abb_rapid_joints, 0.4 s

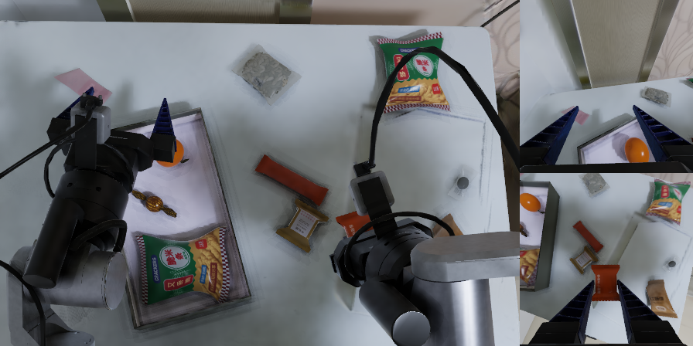R joints -86 -64 80 -137 -56 72 -8, 347 -98 89, 45 16 -88, 34 -94 0, 45. L joints -9 9 6 -115 17 43 99, 534 232 107, 95 -12 -28, -13 -99 -3, 103. Camera 189 38 913, 28 0 -96, 2 -100 0
T_ROB_R: MoveAbsJ [-85.9,-63.7,80.1,-136.7,-55.5,72.5,-8.3], vmax, fine, tool0;
T_ROB_R: g_MoveTo 44.7;
T_ROB_L: MoveAbsJ [-8.9,8.8,6.4,-115.0,17.3,43.1,99.2], vmax, fine, tool0;
T_ROB_L: g_MoveTo 103.4;

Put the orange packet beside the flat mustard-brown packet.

T_ROB_R: MoveAbsJ [-81.6,-59.8,84.3,-137.8,-47.3,72.1,-6.7], vmax, fine, tool0;
T_ROB_R: g_MoveTo 33.9;
